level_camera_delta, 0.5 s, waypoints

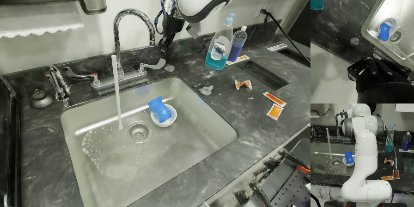R 61 339 632, -14 97 18, -42 11 -90, 0. Camera 467, 6 71 70, 100 -8 0

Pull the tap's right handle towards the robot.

R551429483521502514499
